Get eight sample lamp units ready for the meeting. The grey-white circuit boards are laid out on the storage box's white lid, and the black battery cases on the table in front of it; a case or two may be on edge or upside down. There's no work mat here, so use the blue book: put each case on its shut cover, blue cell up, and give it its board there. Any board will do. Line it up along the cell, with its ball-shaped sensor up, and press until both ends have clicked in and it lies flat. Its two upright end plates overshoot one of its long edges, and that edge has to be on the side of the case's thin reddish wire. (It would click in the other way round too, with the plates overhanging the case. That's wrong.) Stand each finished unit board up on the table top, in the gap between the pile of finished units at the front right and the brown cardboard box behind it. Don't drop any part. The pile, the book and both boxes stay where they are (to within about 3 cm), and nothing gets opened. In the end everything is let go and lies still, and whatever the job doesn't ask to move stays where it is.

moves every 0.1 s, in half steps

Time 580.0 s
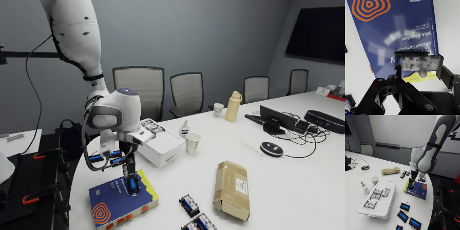C526 R466636382500600498467502594070e414474366

R528538495
R527536496
R526534501
R525536503
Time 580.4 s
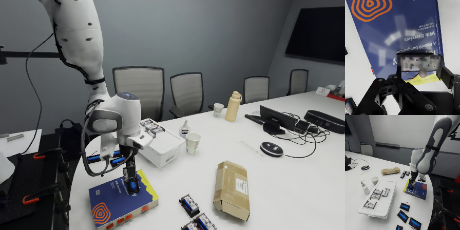C526 R467639381500600498468502595070e416476366

R523534506
R523528506
R520524506
R520520506
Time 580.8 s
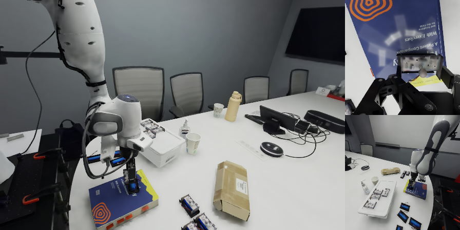C526 R467641381500600498468502595070e417478367

R520518506
R520516506
R520516506
R517516507
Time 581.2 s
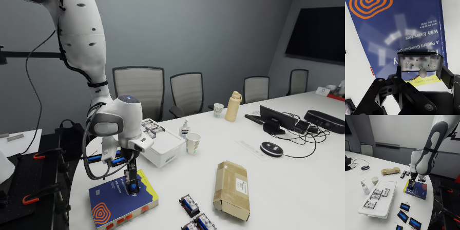C526 R469642381500600499467501595070e418478367

R513512506
R505508506
R502502504
hold
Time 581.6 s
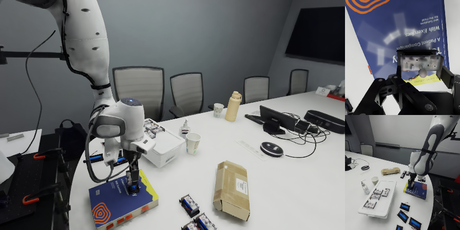C526 R470644382500600499467501594070e420480367

R497496501
R498496499
R498496499
R498496499
R498496499
R498496499
R498496499
R498496499
R503506499
R506516502
R508522503
R508530503
R508534503
R506538502
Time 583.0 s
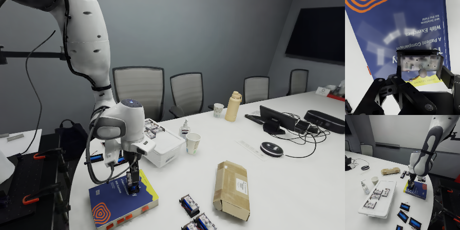C526 R470645382500600499467501594070e421482367

R506538502
R508536503
R508536503
R508536503
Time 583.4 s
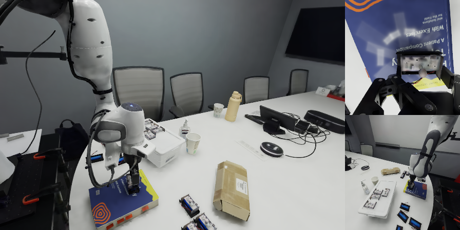C526 R471649381500600499467501594070e423484368

R505538503
R505542503
R508544503
R508550503
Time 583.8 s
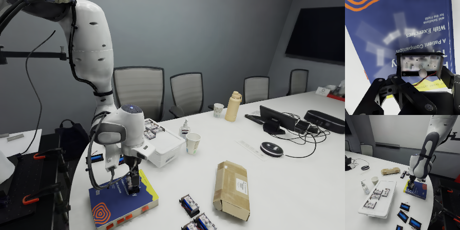C526 R471650382500600499467501594070e424485368

R508550503
R508550503
R505524503
R503500502
R502478501
R499458502
R499458502
R493464500
R488476497
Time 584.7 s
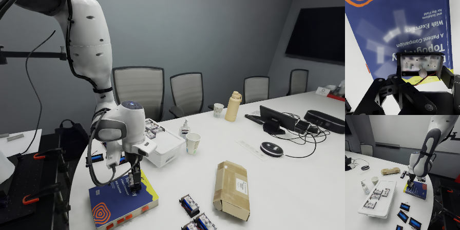C526 R472646382502600500467501594070e422483368

R483486496
R483490496
R488492497
R494494498
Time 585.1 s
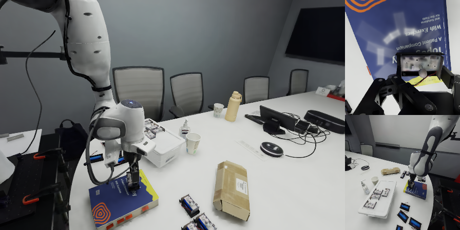C526 R470645382500600500467501594070e421482367

R498496499
R502498501
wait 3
R512484496500498500490
R524466490
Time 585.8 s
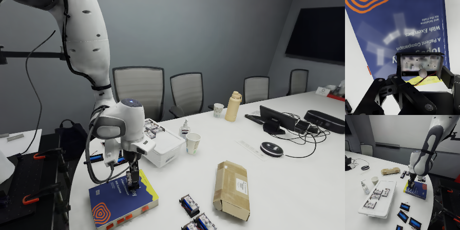C526 R470644382500600500466500594070e420481367

R548458480500494500490
R568458469500492500490
R584468458500490500490
R592482454500488500490
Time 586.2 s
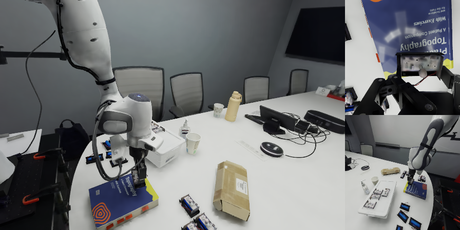C526 R478638378500600500463500593070e418478363

R594494455500488500490
R594502458500486500490
R596512462500486500490
R598520463500486500490
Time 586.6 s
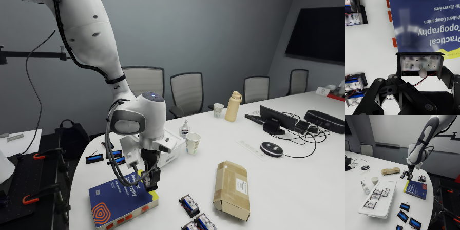C526 R489634373500600500459500591070e420478360

R599524461500486500490
R600528460498486499490
R600532460498486499490
R603536459498486499490
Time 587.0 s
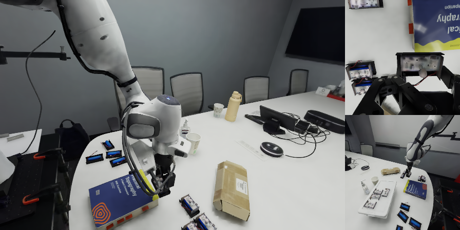C526 R502633367500600501453500588070e425483356

R599548461498486499490
R596560462497486501490
R585582464497488501490
R576598470497490501490
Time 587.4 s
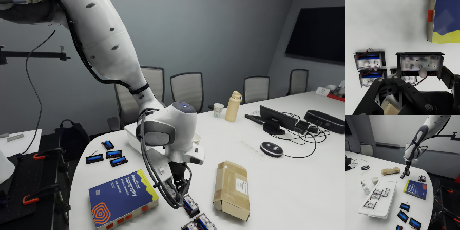C526 R513637362500600500448500585070e430491354

R562608477498492499490
R551606482
R543598486
R537584489
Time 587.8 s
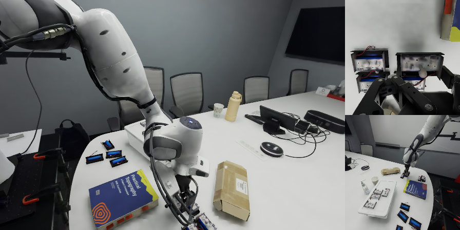C526 R518649361499600500446499584070e435501353

R530572492
R524562490
R521554490
R520550489
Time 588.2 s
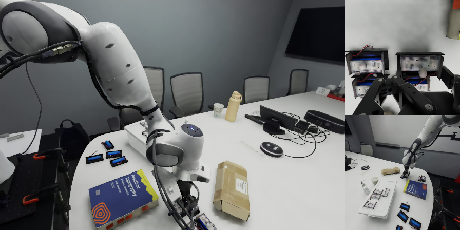C526 R519654361498600500446499584070e438507353

R515546489
R510546490
R505546489
R506540487
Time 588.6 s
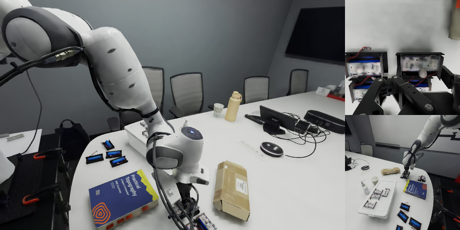C526 R519657361498600500446499584070e438508353

R508536488
R511530488
R512528489
R512526489
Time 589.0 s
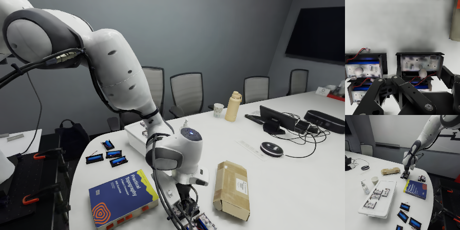C526 R519657361498600500445499584070e439509353

R512526489
R510526490
R506520495
R506512499
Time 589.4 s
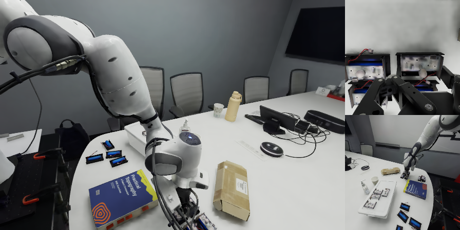C526 R520661359500600500444500583070e439512352

R503502502
R504498505
R502498504
hold
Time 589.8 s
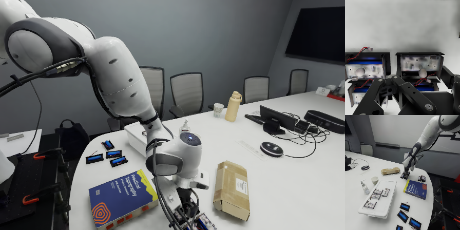C526 R521661359501600500445500583070e439512352

R496498499
R497498498
R497498498
R497498498
R496498499
R496498499
R496498499499500502514
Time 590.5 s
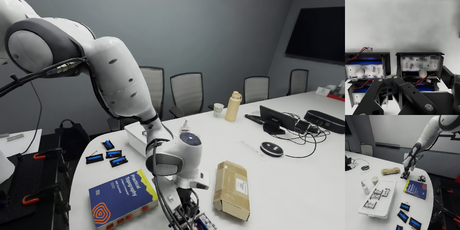C526 R521661359501600500445500584071e440513352

R496496499499500502511
R496496499499500502511
R497496498499500502505
R494472498
